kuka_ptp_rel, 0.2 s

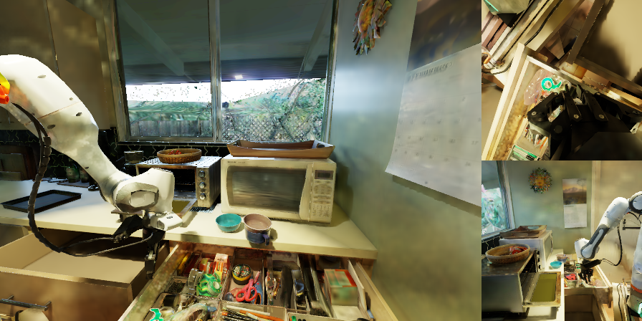R joints -10 -7 1 -156 0 138 33, 335 -61 211, -21 2 -98, 68 72 -13, 26. Camera 25 -580 689, 86 48 -19, 49 -87 0

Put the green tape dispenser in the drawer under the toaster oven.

PTP_REL {A1 -1.64, A2 1.42, A3 -1.82, A4 -0.88, A5 3.07, A6 3.02, A7 2.13}
GRIP(26.3)
